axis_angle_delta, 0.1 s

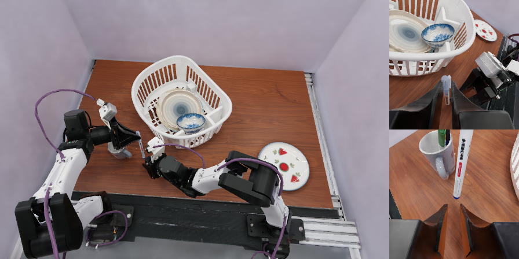R 194 182 64, 52 80 -30, 78 -59 -20, 22. L 250 210 179, 46 -87 -18, -80 -49 35, 14. Camera -122 -12 906, 49 2 -87, 7 -100 1

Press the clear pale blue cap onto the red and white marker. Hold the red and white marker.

right position: 0.8 -1.4 3.2; rotation: 0.66 -0.36 -0.66 5.9; gripper: 2.6
left position: -0.5 0.0 -0.6; rotation: -0.04 0.99 0.16 2.6; gripper: 0.0
